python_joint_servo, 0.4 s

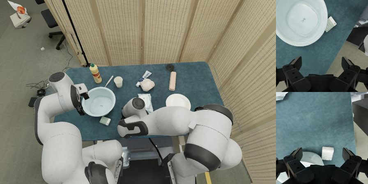R joints 25 -3 34 -153 33 170 88, 277 158 148, 13 34 -93, -96 27 -3, 85. L joints 19 -42 10 -156 7 114 37, 281 407 285, 0 0 -100, -86 -51 0, 85. Camera -106 40 1141, 51 1 -86, 2 -100 0
right.servo_j([0.437, -0.053, 0.588, -2.667, 0.573, 2.962, 1.537])
right.gripper.move(0.085)
left.servo_j([0.329, -0.737, 0.168, -2.731, 0.122, 1.996, 0.648])
left.gripper.move(0.085)

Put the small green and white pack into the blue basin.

right.servo_j([0.568, 0.174, 0.488, -2.573, 0.256, 3.146, 1.874])
